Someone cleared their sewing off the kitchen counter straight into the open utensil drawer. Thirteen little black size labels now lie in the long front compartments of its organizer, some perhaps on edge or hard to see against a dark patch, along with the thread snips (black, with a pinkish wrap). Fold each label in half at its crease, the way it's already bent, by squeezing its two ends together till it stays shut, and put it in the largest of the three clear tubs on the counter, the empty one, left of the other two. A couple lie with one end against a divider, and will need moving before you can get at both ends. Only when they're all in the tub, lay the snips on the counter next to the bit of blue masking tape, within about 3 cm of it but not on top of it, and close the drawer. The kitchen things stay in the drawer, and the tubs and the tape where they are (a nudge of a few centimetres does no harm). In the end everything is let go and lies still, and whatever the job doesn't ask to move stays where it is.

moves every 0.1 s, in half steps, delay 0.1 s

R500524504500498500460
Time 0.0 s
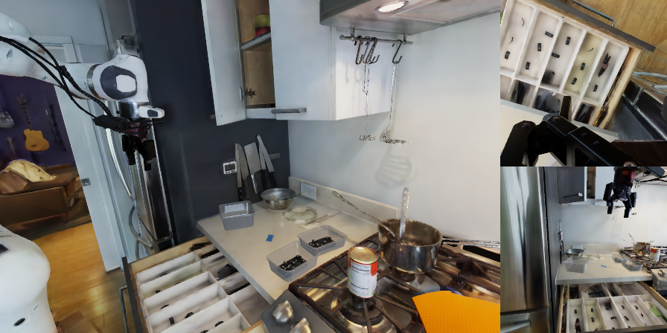C514 R404547448487599504419487557088e378473330

R502546510500498500460
R501592521501486498460
R501630530501474498470
R501662534500456496479
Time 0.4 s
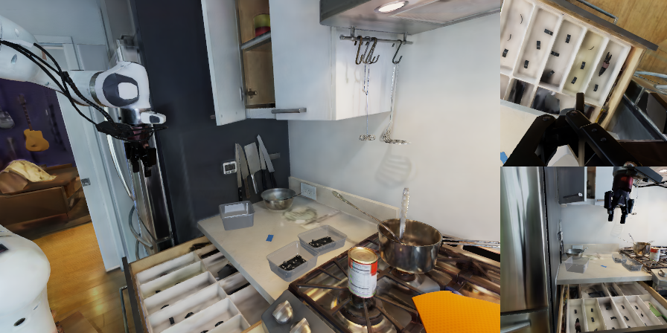C514 R405556450487599505417487554055e380473334

R504678538499440493489
R507684541500426491500
R506682543501414489500
R507680546503408490500
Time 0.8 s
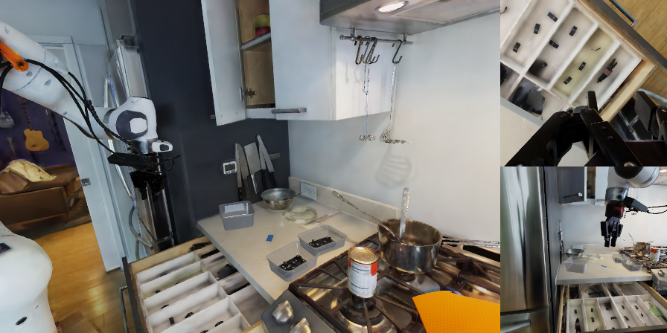C514 R405583456491600502403490524043e385473346

R507680546503402490500
R506680547503404490500
R504680546501406489500
R504682546502416492500
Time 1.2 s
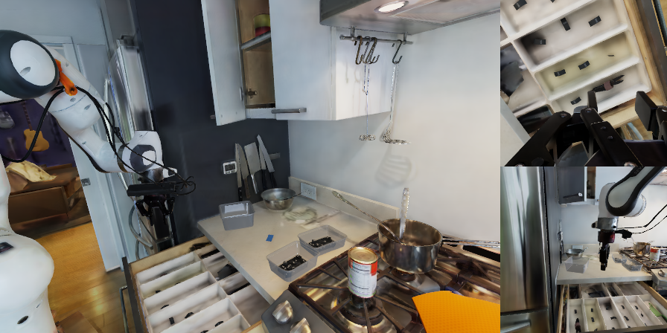C514 R406610461497600500403497476043e394478364

R501682547501424494500
R504682551500442496500
R507684554501456498500
R510684552500474500500
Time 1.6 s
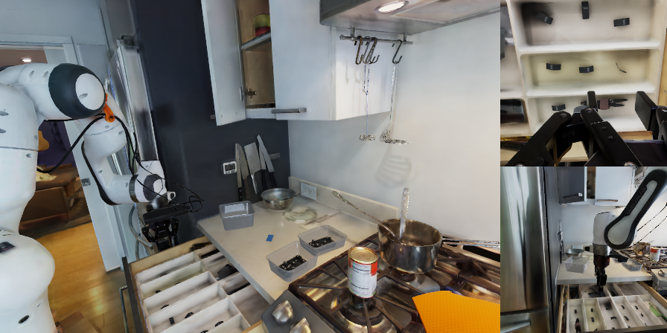C514 R405636464500600500415500447043e402489382

R511684550500484500500
R512664544501492498500
R512646539
R510608534
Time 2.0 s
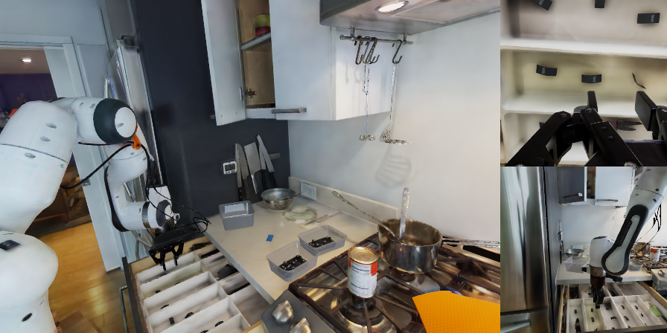C514 R406664467498600500419498442043e407505398

R509578531
R509542527
R510518525
R510504520
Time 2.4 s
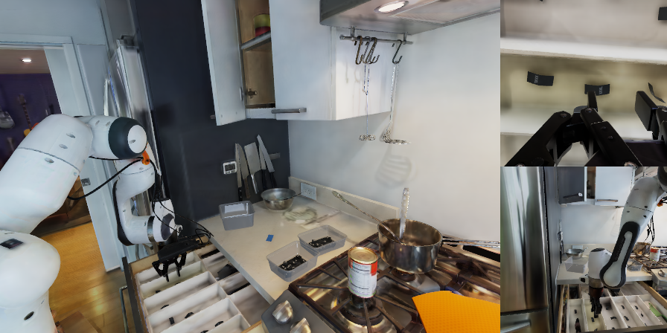C514 R406671469498600500419498441043e407512403

R511500519
R510500516
R509502513
R506502510
